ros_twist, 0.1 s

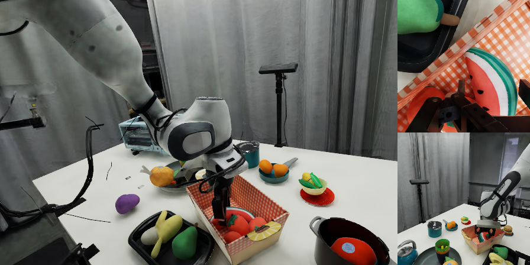R 536 -152 45, -2 1 -100, 89 45 -1, 69. Camera 186 -465 464, 66 68 -31, 67 -72 -16

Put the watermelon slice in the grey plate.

twist: {linear: {x: -0.004, y: 0.000, z: -0.015}, angular: {x: 0.00, y: 0.00, z: 0.00}}
gripper: {position: 0.069}
